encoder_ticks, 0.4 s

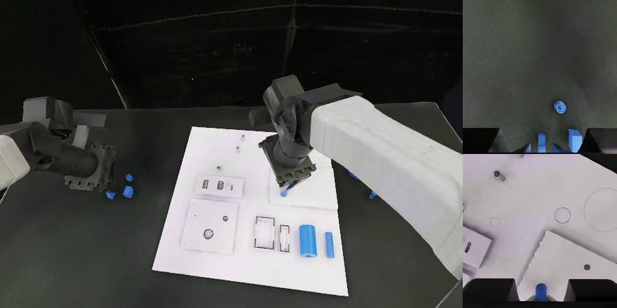R joints 15 122 102 -57 0 0, 409 -141 54, 22 6 -97, 26 -97 0, 13. L joints 4 121 95 -43 6 14, 452 272 36, 37 -7 -93, -20 -98 0, 27. Camera 182 -21 533, 57 -1 -82, -7 -100 -4
2216,3437,3213,1397,2046,2047,13,2089,3426,3130,1564,2112,2205,27

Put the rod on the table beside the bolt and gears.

2209,3429,3311,1293,2047,2048,0,2049,3373,3185,1456,2097,2167,27
